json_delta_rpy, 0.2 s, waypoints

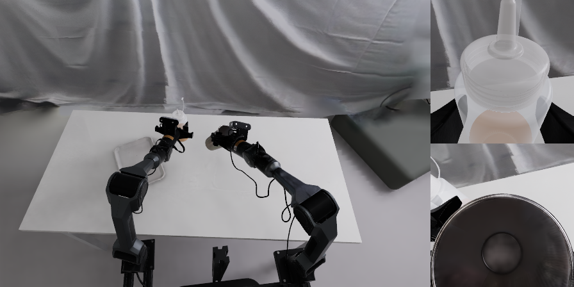R 431 0 217, 67 47 -57, 18 -85 -49, 83. L 534 197 164, 93 -15 -34, -16 -99 -1, 63. Camera -126 15 1033, 54 2 -84, 5 -100 1

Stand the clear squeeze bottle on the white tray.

{"right": {"position": {"x": -3.9, "y": 16.9, "z": 12.6}, "rotation": {"roll": 8.3, "pitch": -0.2, "yaw": -1.9}, "grip": 0.43}, "left": {"position": {"x": -13.7, "y": 29.8, "z": -3.2}, "rotation": {"roll": 0.3, "pitch": 0.4, "yaw": 2.8}, "grip": 0.23}}
